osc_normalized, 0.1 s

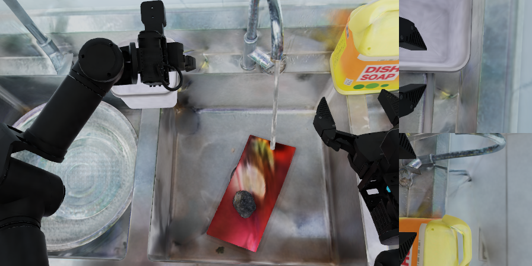R 482 -229 249, 96 14 -25, 14 -99 -1, 108. L 634 146 104, 41 2 -91, 6 -100 1, 55. Camera 153 -1 868, 36 9 -93, 4 -100 -9

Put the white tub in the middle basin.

[0.000, 0.000, 0.000, 0.000, 0.000, 0.000, -1.00, 0.005, 0.002, -0.006, -0.002, -0.005, -0.003, 0.74]
